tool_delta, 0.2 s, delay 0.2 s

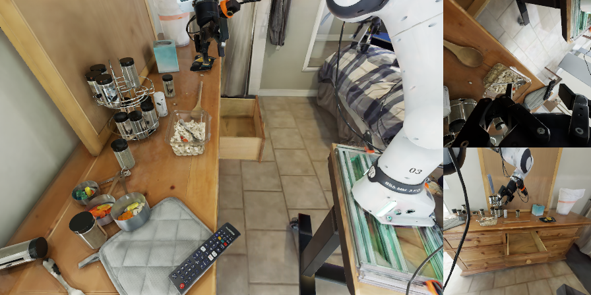R -25 280 722, 16 80 -58, 66 -52 -54, 76. Camera 507, 0 69 73, 100 0 0

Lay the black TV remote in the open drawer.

R395498569510509502500
